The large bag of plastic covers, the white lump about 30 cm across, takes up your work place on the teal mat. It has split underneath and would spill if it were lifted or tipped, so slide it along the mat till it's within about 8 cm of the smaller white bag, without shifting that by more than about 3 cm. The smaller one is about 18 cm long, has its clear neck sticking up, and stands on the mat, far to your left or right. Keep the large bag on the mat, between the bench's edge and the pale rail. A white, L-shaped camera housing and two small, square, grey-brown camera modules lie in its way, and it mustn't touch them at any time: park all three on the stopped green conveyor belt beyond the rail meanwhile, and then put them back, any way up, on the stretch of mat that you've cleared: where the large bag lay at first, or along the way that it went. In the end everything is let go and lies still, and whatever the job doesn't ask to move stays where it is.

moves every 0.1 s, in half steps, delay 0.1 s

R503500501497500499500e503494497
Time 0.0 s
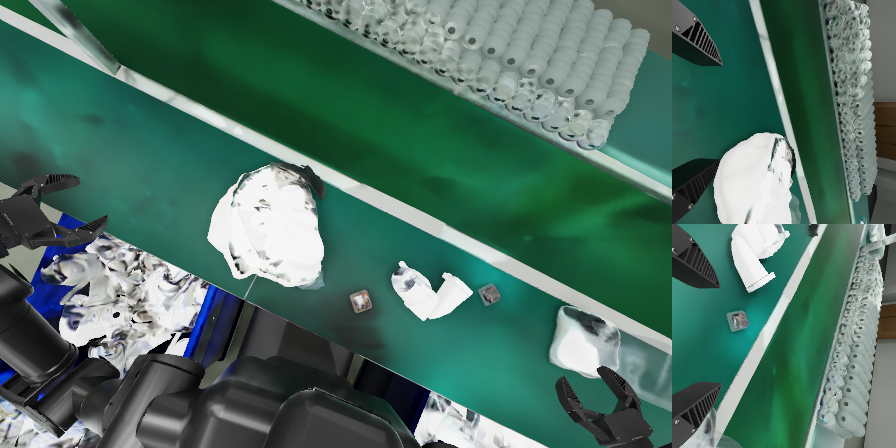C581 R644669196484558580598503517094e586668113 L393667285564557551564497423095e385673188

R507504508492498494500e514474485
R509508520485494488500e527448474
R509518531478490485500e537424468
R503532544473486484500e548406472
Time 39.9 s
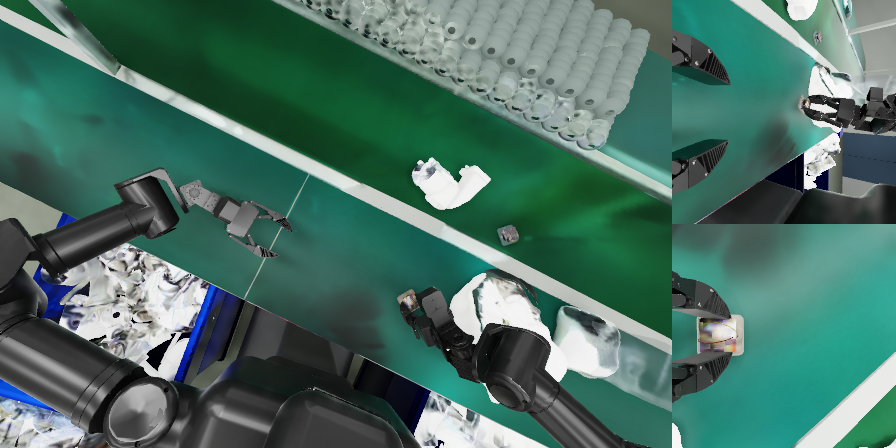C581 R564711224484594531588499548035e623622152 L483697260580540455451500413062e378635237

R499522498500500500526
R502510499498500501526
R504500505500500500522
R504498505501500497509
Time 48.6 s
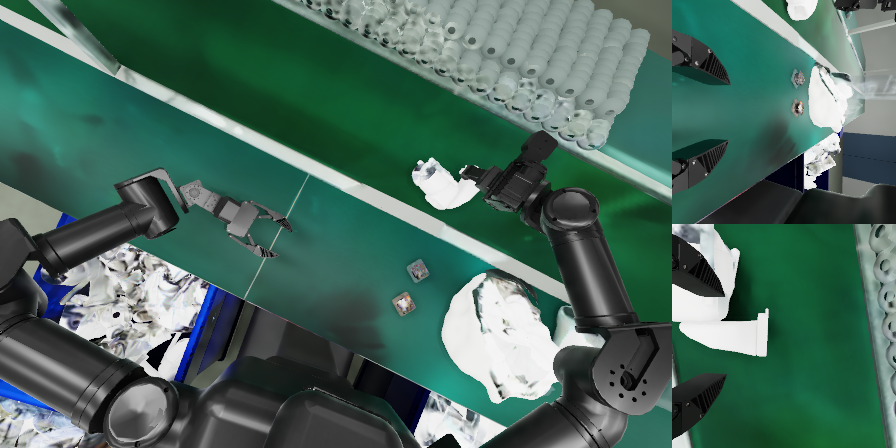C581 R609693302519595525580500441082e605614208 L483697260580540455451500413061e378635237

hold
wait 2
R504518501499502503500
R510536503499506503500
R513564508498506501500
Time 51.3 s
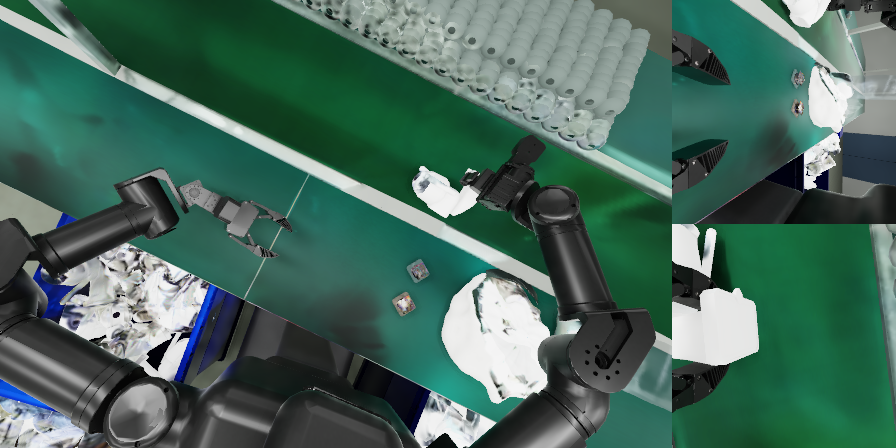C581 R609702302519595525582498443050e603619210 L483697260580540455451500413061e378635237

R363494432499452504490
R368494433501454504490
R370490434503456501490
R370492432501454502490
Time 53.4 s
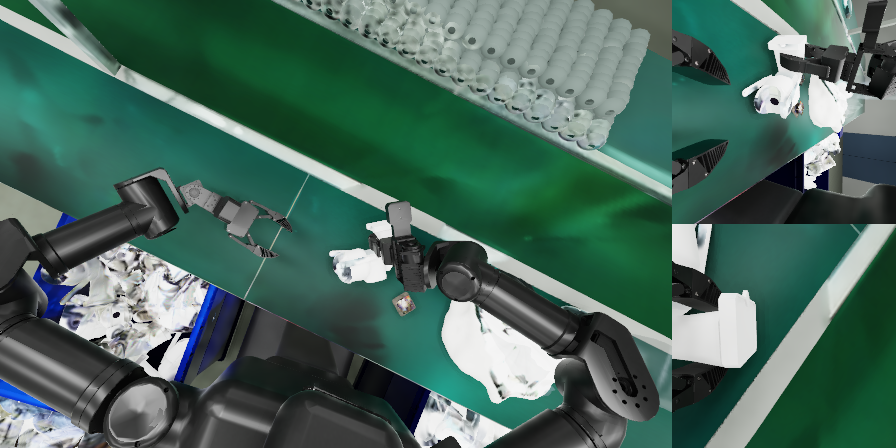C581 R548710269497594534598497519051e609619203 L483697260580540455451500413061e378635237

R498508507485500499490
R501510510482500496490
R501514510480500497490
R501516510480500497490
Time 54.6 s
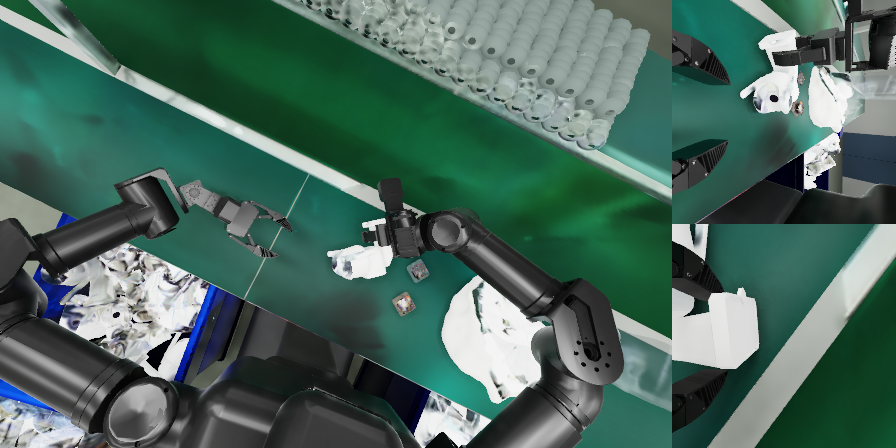C581 R547714271499600510598499520074e598617215 L483697260580540455451500413061e378635237

hold
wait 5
R499482498
R500462494
R502436493502500499507
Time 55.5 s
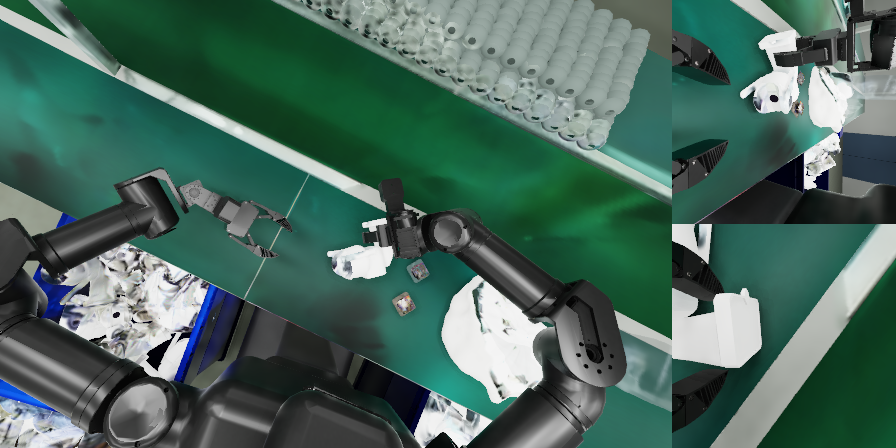C581 R547712271498600509598500520074e598616215 L483697260580540455451500413061e378635237

R501420491502500499507
R501408491502498499511
R503406490502498499508
R503404490502500499510
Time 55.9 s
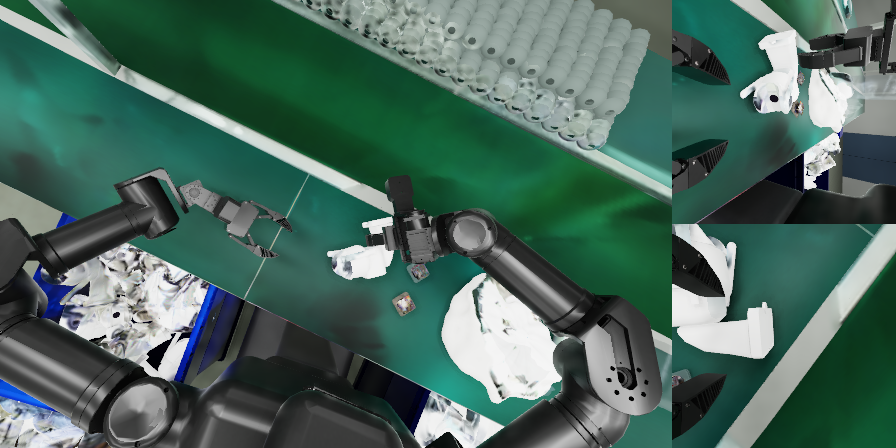C581 R547696268498600509598500520083e600608211 L483697260580540455451500413061e378635237

R503404490502500499507
R502424493502500499507
R503444497502500499505e493452486
R503474497e493468492
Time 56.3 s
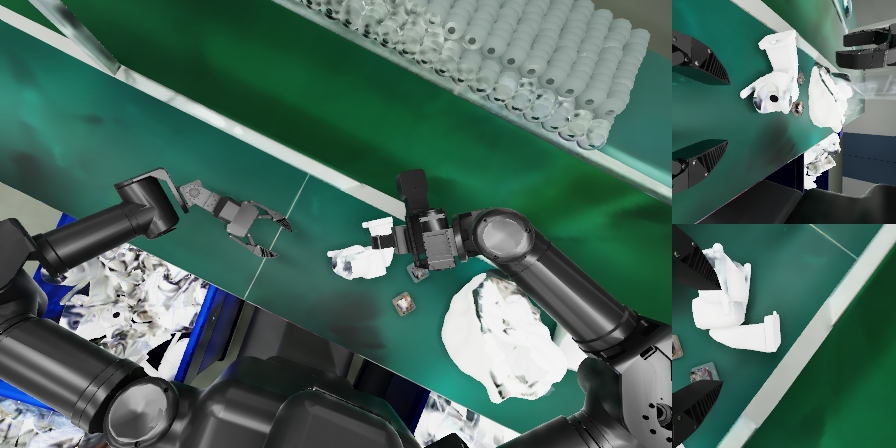C581 R547679266498600510598500519092e601598207 L483697260580540455451500413061e378635237

R504490501
hold
hold
hold
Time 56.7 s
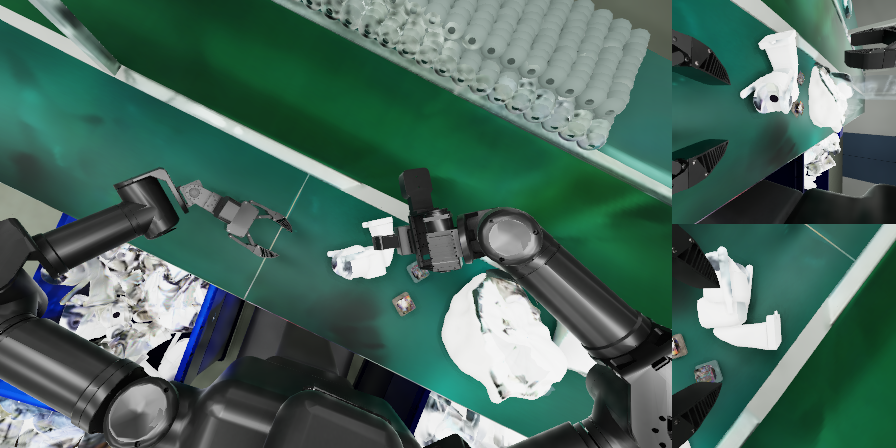C581 R548677266498599510598500519094e600595206 L483697260580540455451500413061e378635237

hold
hold
hold
hold
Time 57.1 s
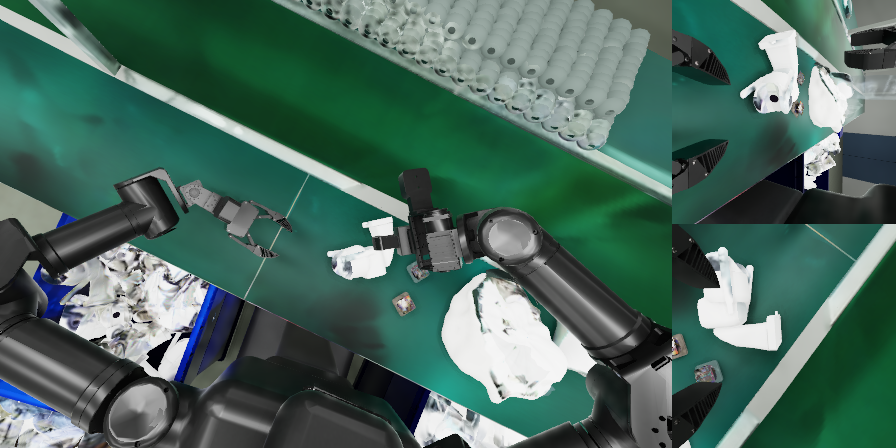C581 R548677266498599510598500520094e600595206 L483697260580540455451500413061e378635237

hold
hold
hold
hold
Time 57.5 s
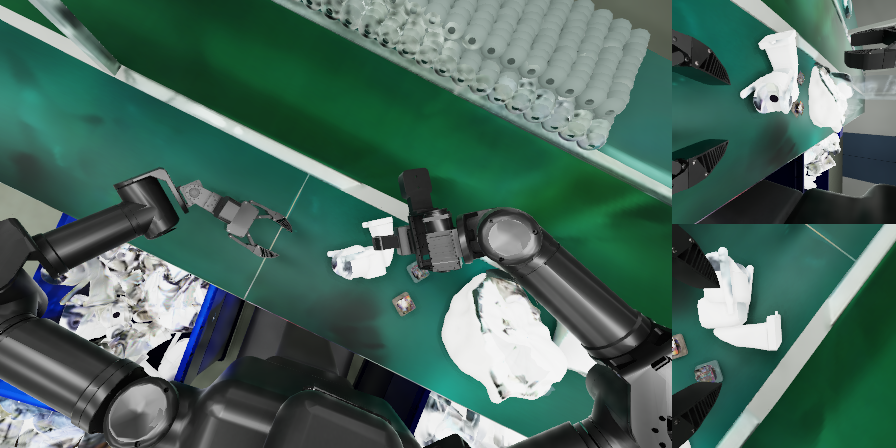C581 R548677266498599510598500520094e600595206 L483697260580540455451500413061e378635237

hold
hold
hold
hold
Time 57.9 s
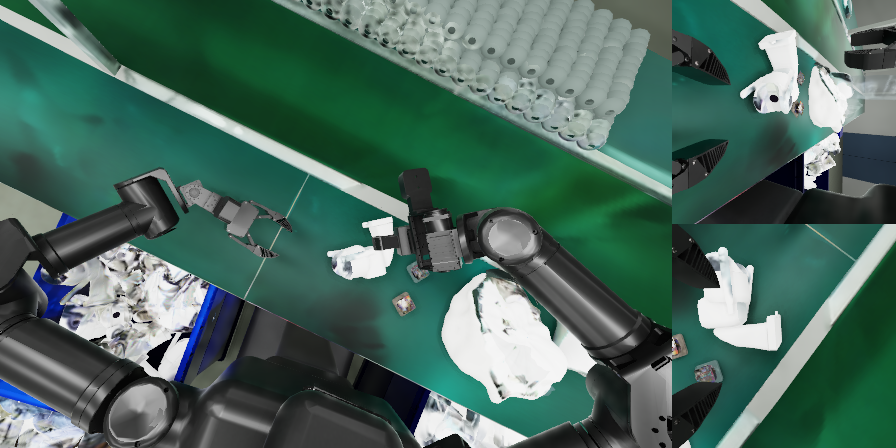C581 R548677266498599510598500520094e600595206 L483697260580540455451500413061e378635237

done
